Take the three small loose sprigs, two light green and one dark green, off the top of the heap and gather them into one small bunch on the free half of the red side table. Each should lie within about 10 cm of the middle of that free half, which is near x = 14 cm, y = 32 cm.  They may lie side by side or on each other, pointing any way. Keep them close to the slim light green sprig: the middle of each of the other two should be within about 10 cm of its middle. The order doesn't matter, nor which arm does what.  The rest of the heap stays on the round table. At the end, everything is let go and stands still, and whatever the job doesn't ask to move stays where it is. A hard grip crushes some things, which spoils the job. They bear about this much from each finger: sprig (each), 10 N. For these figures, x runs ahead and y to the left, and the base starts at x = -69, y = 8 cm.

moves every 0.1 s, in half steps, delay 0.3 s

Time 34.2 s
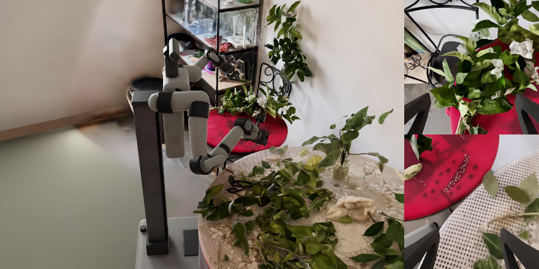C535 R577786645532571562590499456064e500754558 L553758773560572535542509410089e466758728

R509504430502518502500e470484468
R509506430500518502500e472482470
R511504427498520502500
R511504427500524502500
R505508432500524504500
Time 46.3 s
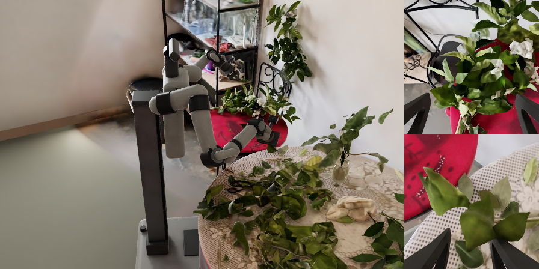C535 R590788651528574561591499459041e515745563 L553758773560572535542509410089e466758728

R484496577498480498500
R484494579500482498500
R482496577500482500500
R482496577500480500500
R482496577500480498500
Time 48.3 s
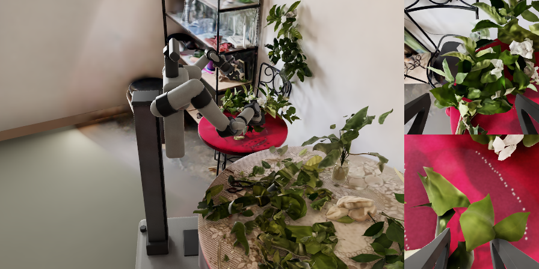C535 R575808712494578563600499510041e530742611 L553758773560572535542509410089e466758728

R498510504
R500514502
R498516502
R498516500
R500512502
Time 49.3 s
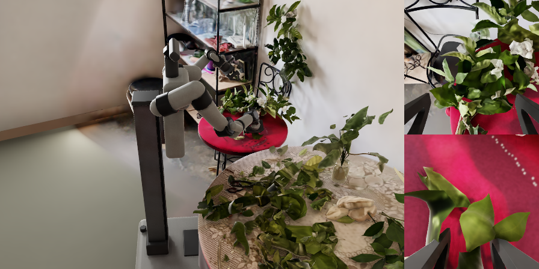C535 R574816712493578562599500511043e528744615 L553758773560572535542509410089e466758728

hold
hold
hold
hold
hold
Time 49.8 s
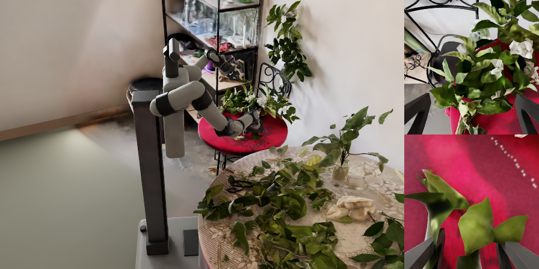C535 R574816713493577563599500511053e529744614 L553758773560572535542509410089e466758728

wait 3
R500454500
R500410500
R503384492
R504392476
R501424454494496498520
R507460428490494499520
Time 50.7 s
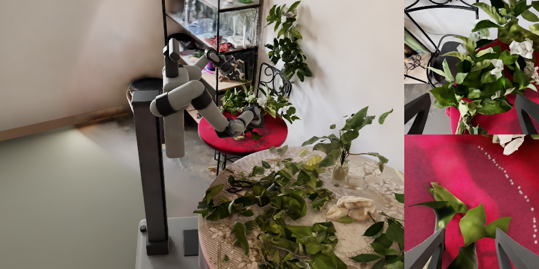C535 R575801713494576565600500510053e530742609 L553758773560572535542509410089e466758728

R508480422488494499512
R508488422490494499500
R503492424492494499500
R504496422492494499500
R506500418492494499500
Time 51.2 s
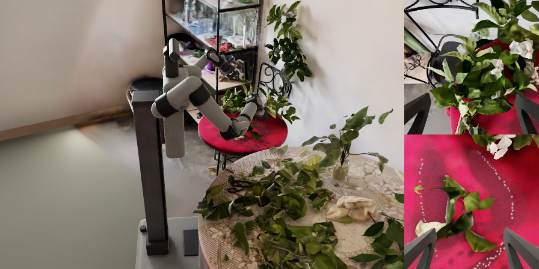C535 R576788698493579561599498515071e533736595 L553758773560572535542509410089e466758728

R504496420492492499500
R504496422492492499500
R504496420492494499500
R504496420492494501500
R504496420492494501500
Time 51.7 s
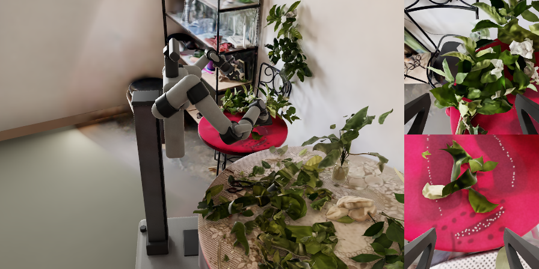C535 R578788681491582556598498520071e533731582 L553758773560572535542509410089e466758728

R506494422494494500500
R504494422494494500500
R504496422492494499500
R504494422492494499500
R504492422494494500500
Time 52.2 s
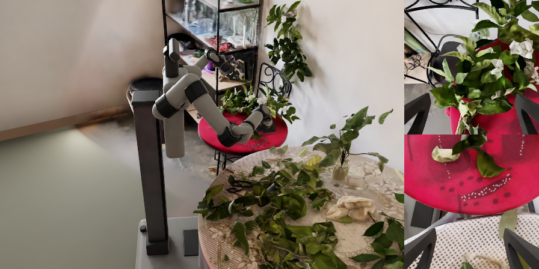C535 R579788661488586550597499526071e529724569 L553758773560572535542509410089e466758728

R506492420494494500500
R506494420492494497500
R504494422492494497500
R506494422494494500500
R506494420492494497500
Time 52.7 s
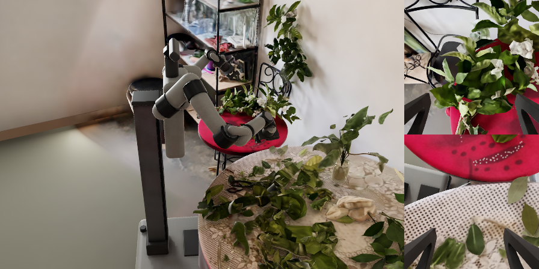C535 R579788644486588546595500531071e525719560 L553758773560572535542509410089e466758728

R506496420492494497500
R502498418492494497500
R504496420492494497500
R502500416490494497500
R502500420490492495500
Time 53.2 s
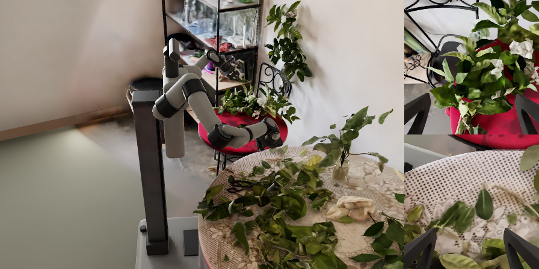C535 R580787624485591540593499538071e519713552 L553758773560572535542509410089e466758728

R500500420490492495500
R498502418490494497500
R498502418490494497500
R498504418490494497500
R498502420490492497500
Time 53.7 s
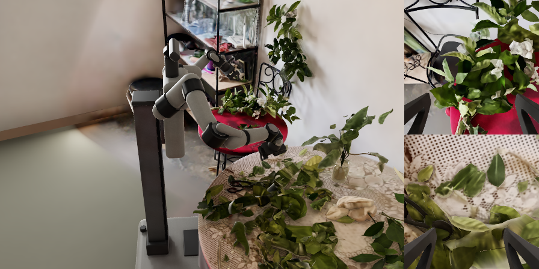C535 R581786606487594532590497544071e513708547 L553758773560572535542509410089e466758728

R496502417490492497500
R496502417490494497500
R496504417490494497500
R496504419490492497500
R494504421490492497500
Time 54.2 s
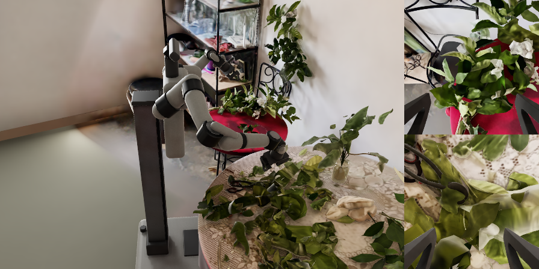C535 R581787587489596524586497551071e509705543 L553758773560572535542509410089e466758728

R494504421490494497500
R496502419492494497500
R496502419492494495500
R496502419490494495500
R495504423492492495500
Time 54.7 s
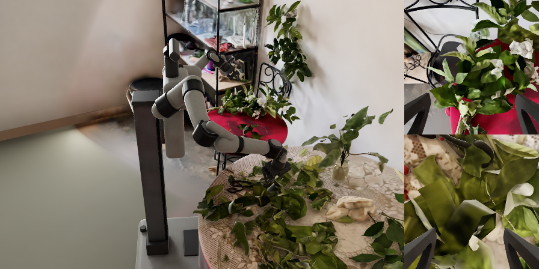C535 R581788570490598517582498557071e506703541 L553758773560572535542509410089e466758728

R499502454496496498500
R499502462496498498500
R499502460496496498500
R499500454496496498500
R499502464496498498500
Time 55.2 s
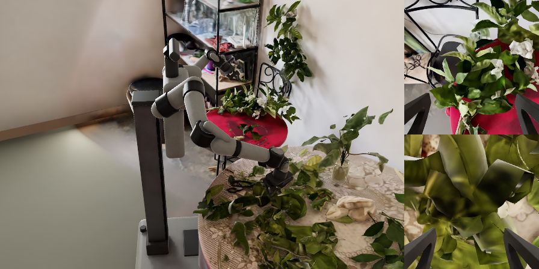C535 R580788554492599511579499562071e504703540 L553758773560572535542509410089e466758728

R499500482
R499500484498498498500
R499500480
R500500478
R499500480498500500500
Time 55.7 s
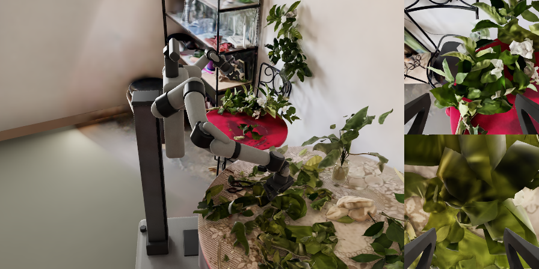C535 R580789547494599508577499564071e504703539 L553758773560572535542509410089e466758728

R501500484
R501498486498498498500
R499500486
R498500494
R500500496
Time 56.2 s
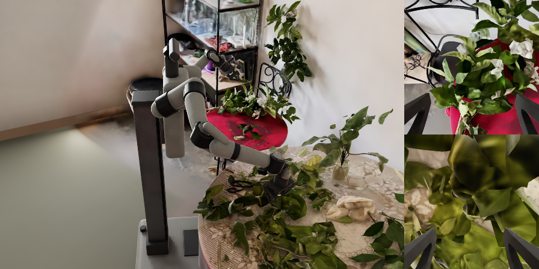C535 R580789542495600506576500565071e504704539 L553758773560572535542509410089e466758728

hold
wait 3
R496528504
R491554509
R485568511
R491548513
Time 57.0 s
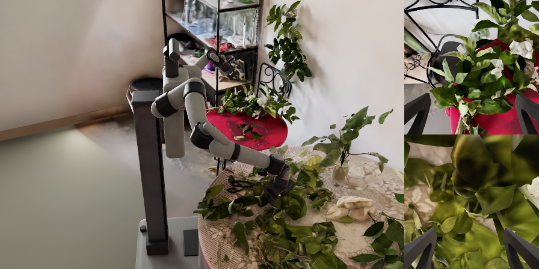C535 R580790541496600506576499565071e504705539 L553758773560572535542509410089e466758728

R493538512
R495534508500504500500
R496532506
R495528510
R498520506
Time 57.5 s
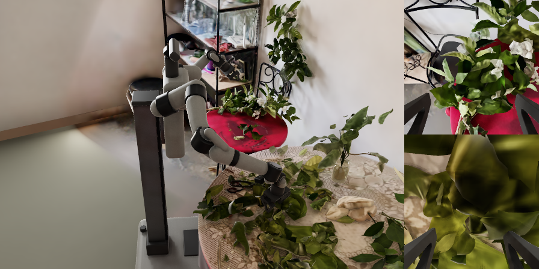C535 R577803543495600505576500565071e504710540 L553758773560572535542509410089e466758728

R500516504
R500516502
R500512502
R500512502
R500512502
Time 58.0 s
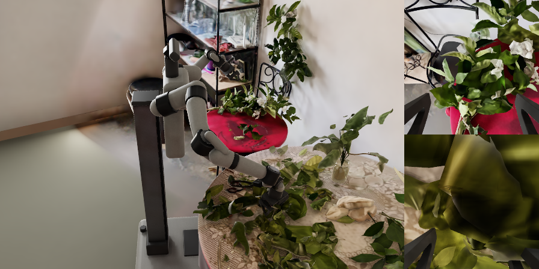C535 R576807544495600506576500565071e505713540 L553758773560572535542509410089e466758728

R502508504
R502504502500502500482
R502500502500502500482
R502498500500502500489
hold
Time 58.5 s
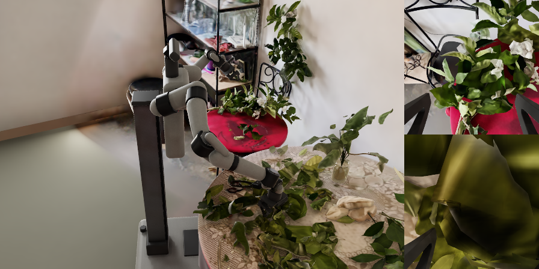C535 R576809544495600506576500565064e505714540 L553758773560572535542509410089e466758728

hold
hold
R502498500500500500491
R502498500500500500491
R500498500500500500494
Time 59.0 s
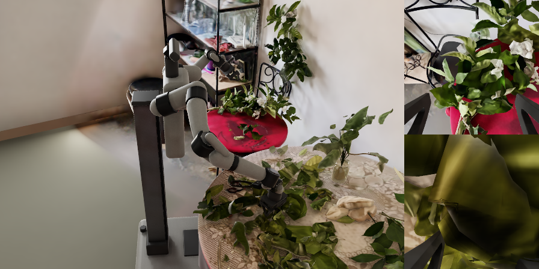C535 R576810544495600506577500564052e505714540 L553758773560572535542509410089e466758728

hold
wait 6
R498460502
R498420506
R501390510
R497388512
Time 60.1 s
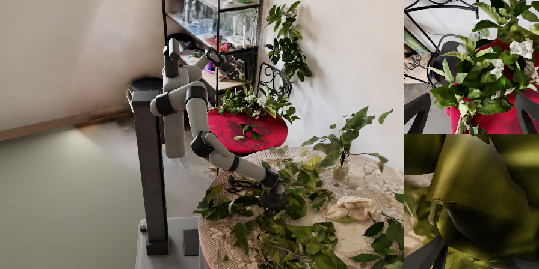C535 R576806547494600508577500564044e503710540 L553758773560572535542509410089e466758728

R497430510
R498476500
R495502492
R496504498
R496504500
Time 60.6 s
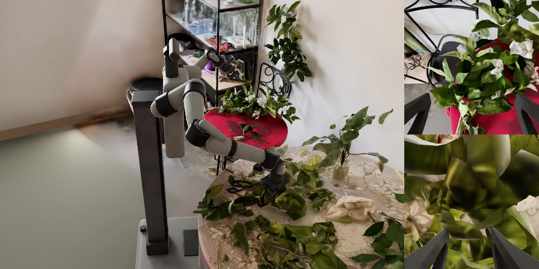C535 R576788548496600506577499564044e500700538 L553758773560572535542509410089e466758728

R496504500
R496504500
hold
hold
hold
hold
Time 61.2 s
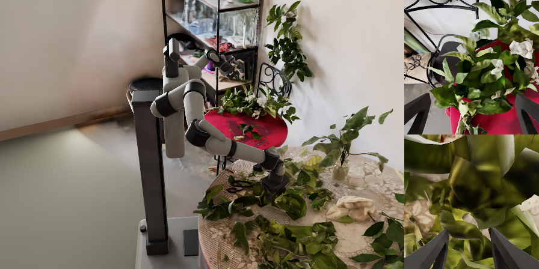C535 R576789548496600506577499564044e500700538 L553758773560572535542509410089e466758728

R498498530502504500500
R494496560504508502500
R490492580506506502500
R493488576506506500500
R495486574506508500500
R493488572506508502500
R493488574504508502500
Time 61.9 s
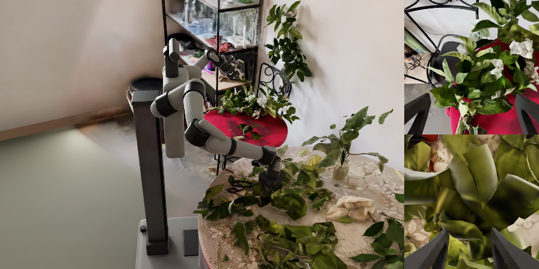C535 R574790563494599510581499559044e499700538 L553758773560572535542509410089e466758728

R493488576504508502500
R490488578506506502500
R492488580506506502500
R490490578506508502500
R492490580508508503500
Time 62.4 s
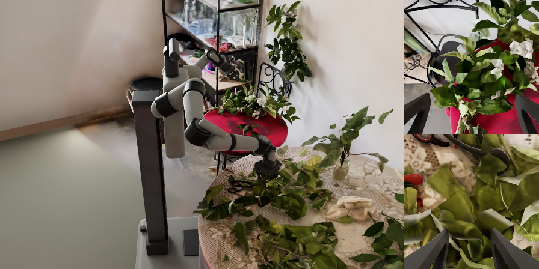C535 R571789578493599513585499553044e500700538 L553758773560572535542509410089e466758728

R490490580506506502500
R490490580506506502500
R490490582506506500500
R490490578506508500500
R488492579506506502500
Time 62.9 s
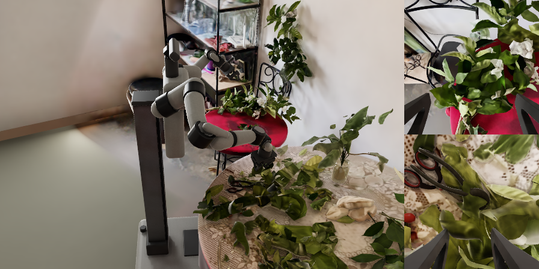C535 R568788599492598518589499545044e503705540 L553758773560572535542509410089e466758728

R490492580506506502500
R490492580506506500500e530518522
R488492581506506500500e532516526
R494488580506506498500
R494488582506506498500
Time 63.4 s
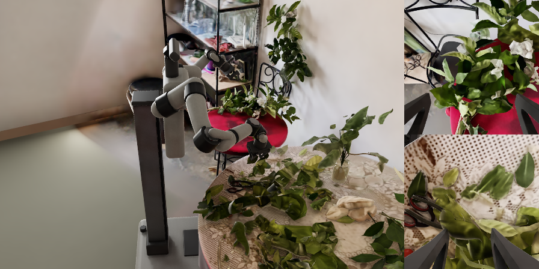C535 R565788615490597522592501539044e508712543 L553758773560572535542509410089e466758728

R492490582504506498500
R488494581504506500500
R490492582500504498500
R490492582498504496500
R490492580496504496500
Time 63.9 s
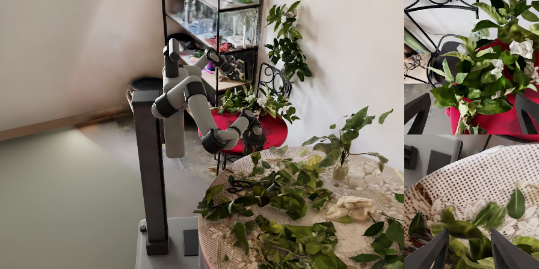C535 R561788635490596525595501531044e517719553 L553758773560572535542509410089e466758728

R490494578496504496500
R490494580496504496500
R488494579498504498500
R488494579498504496500
R488496579496504496500e534504579
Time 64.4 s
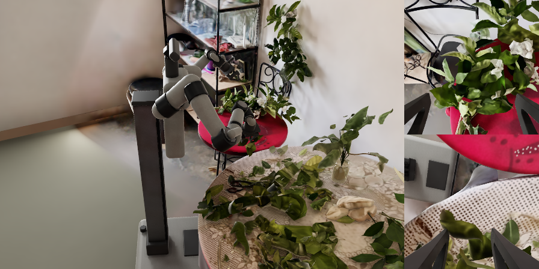C535 R557789653493597521596501526044e526725567 L553758773560572535542509410089e466758728

R486498579496504496500e532502583
R486494579496504496500
R484496579496504498500
R482498579496504498500
R484496579498504496500
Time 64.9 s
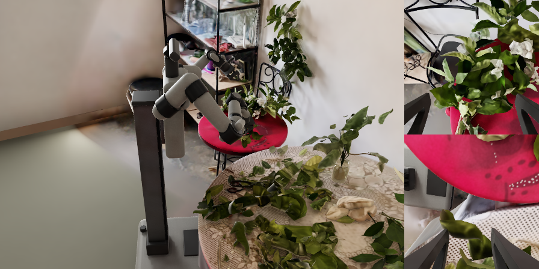C535 R554790669495598518598501522044e533728584 L553758773560572535542509410089e466758728

R482498581498504496500
R480500579496504498500
R478502579496504498500
R480498581498504498500
R478500579498504498500
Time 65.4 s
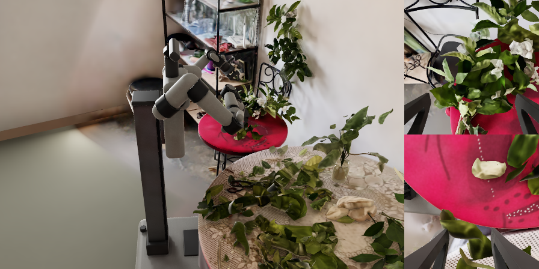C535 R549791687497599513599501517044e535731604 L553758773560572535542509410089e466758728

R478508577496504498500
R479518575496506498500
R479520573496506498500
R482536555e469504562
R487552541
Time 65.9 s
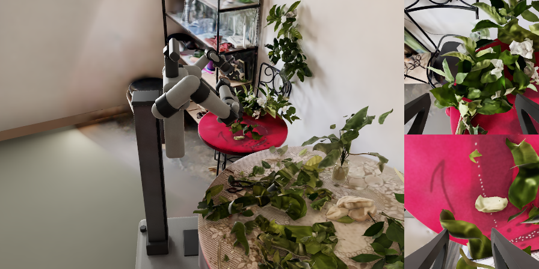C535 R545795705499600508599500511044e530732626 L553758773560572535542509410089e466758729

R488560529
R493542512
R495530510
R501526512
R500534506
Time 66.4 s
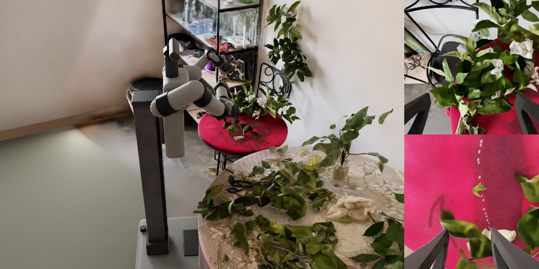C535 R542808712499600507600500510044e523735636 L553758773560572535542509410089e466758729

R500522502
R500518502
R502516504
R502516504
R502512504
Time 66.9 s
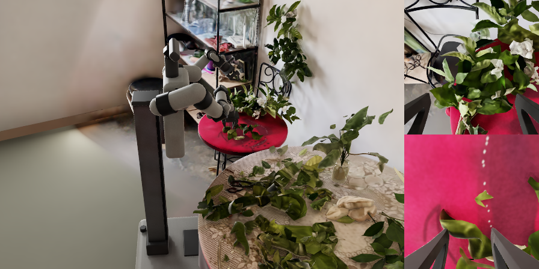C535 R542814712499600507599500510044e521738637 L553758773560572535542509410089e466758729

R502510504
R502512504
R502510504
R502506504502500500513
R504500506502500500513
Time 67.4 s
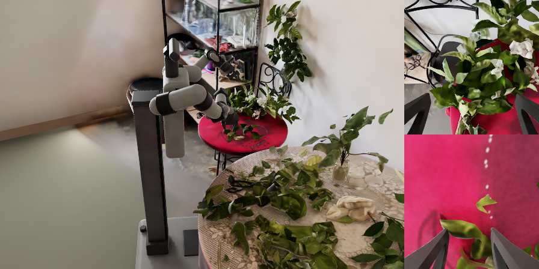C535 R542818712500600507599500510044e520739638 L553758773560572535542509410089e466758729

R504498504502500498508
R504496504
R502496504e504490502
R502496504e504490504
R506498500
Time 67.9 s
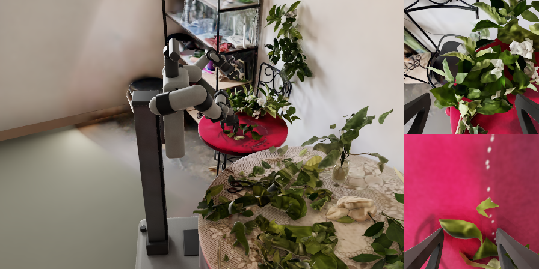C535 R542818713500600508599499511055e520739638 L553758773560572535542509410089e466758729

R504496502
R496498502
hold
hold
hold
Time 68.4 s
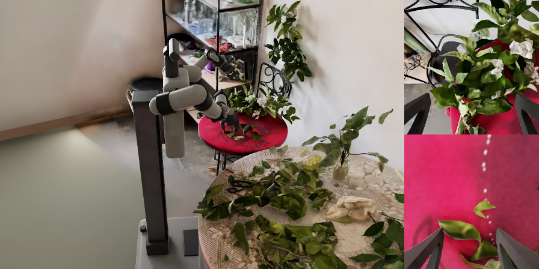C535 R542818713500600508599499510055e520739638 L553758773560572535542509410089e466758729

hold
R502454500
R502408500
R506384496500498500535
R511388489498498500535
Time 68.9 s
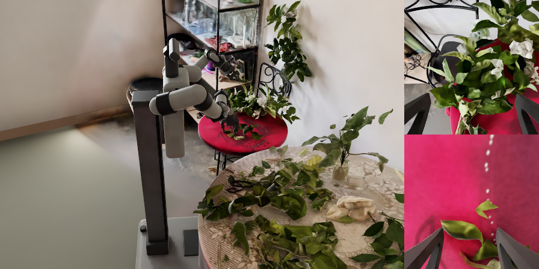C535 R542816712500600508600500510055e522736637 L553758773560572535542509410089e466758729

R524398470496502500523
R535404456496504498505
R537412455
R539418457
R530452470
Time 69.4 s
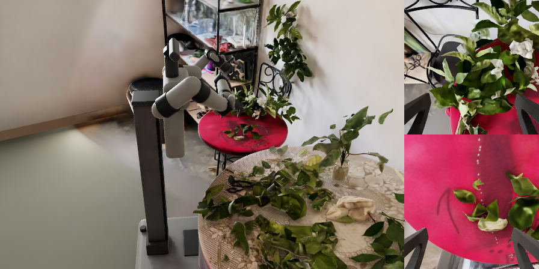C535 R543788711498600509599501512089e529725633 L553758773560572535542509410089e466758729

R517482485
R504500494
R502502494
R500502496
R500502494
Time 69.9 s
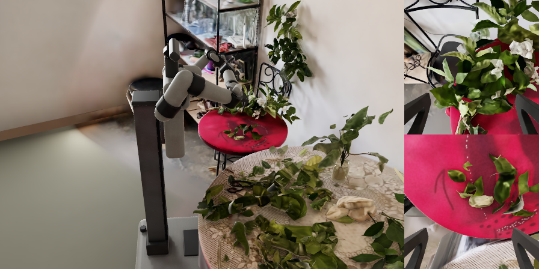C535 R548777706500600509599499511089e535714628 L553758773560572535542509410089e466758729

R500502496
hold
hold
hold
hold
hold
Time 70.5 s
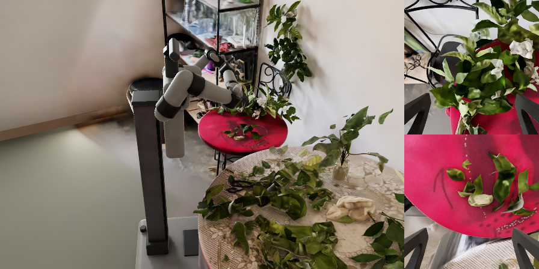C535 R548777706500600508599499511089e535714628 L553758773560572535542509410089e466758729

hold
hold
hold
hold
hold
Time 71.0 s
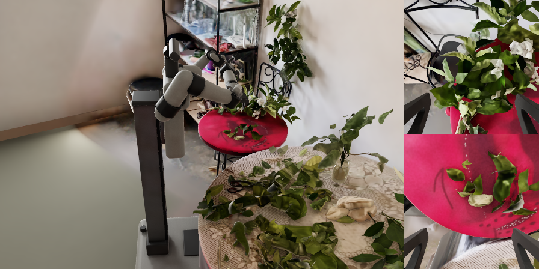C535 R548777706500600508599499511089e535714628 L553758773560572535542509410089e466758729

hold
hold
hold
hold
hold
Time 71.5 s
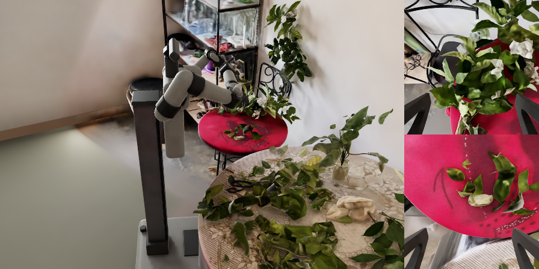C535 R548777706500600508599499511089e535714628 L553758773560572535542509410089e466758729

done
